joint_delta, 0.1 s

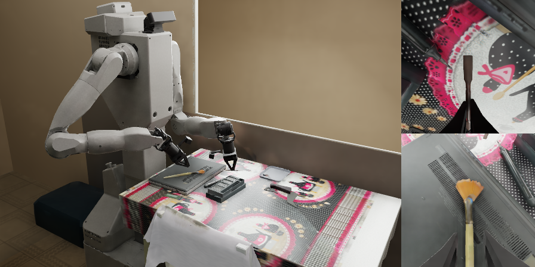R joints 10 -46 41 129 -25 -47 0, 313 -43 87, 39 53 -75, 80 -60 0, 27. L joints 2 8 -21 -104 -86 -37 94, 487 109 50, 19 5 -98, -52 85 -6, 4. Camera 1354 -1455 888, -53 78 -34, 83 56 0

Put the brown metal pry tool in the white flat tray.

R478477501495499496543513 L504496508506493526497496
